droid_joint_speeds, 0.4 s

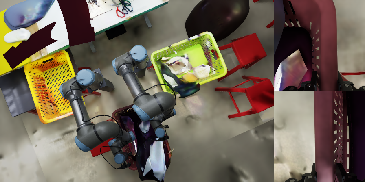R joints 95 -147 -103 -15 97 11, -618 -153 507, -9 -11 -99, 10 99 -12, 33. L joints 98 -153 -91 -12 88 13, -722 256 508, -26 3 -97, 10 99 0, 30. Camera -306 -86 2086, 6 0 -100, -41 -91 -3

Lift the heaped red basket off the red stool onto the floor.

[0.03, -0.14, 0.08, 0.06, 0.00, 0.06, 1.00, 0.02, -0.13, 0.09, 0.04, 0.00, 0.02, 1.00]
